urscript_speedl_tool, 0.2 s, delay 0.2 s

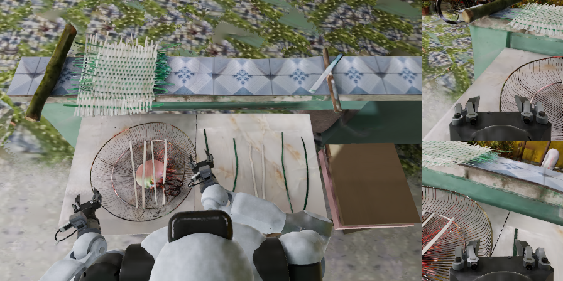R -51 1111 468, -23 51 83, 94 -12 33, 63. L -500 1090 287, -39 50 77, 89 -1 45, 63. Camera 1223, 1 90 43, 100 -1 0

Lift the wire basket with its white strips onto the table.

speedl(in_tool([0.015, 0.043, -0.033, 0.01, 0.03, 0.01]), a=5) # right
rq_move(0) # right
speedl(in_tool([0.039, -0.050, -0.005, -0.01, 0.00, 0.02]), a=5) # left
rq_move(1) # left
